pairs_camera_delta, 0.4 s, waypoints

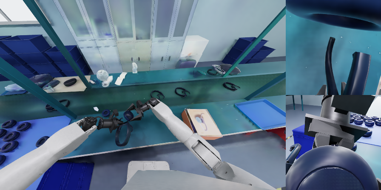R -98 148 584, -86 40 -31, -51 -67 54, 80. L -155 211 597, 72 22 66, 52 46 -72, 14. Base. Camera 775, -1 -65 -76

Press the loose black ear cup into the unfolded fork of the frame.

R: grip=-41 | L: position x=-10 y=-11 z=-7 rotation rx=+0.4 ry=+2.0 rz=+5.0 grip=-14 | base forward=+0 left=+0 turn_left=+0.0
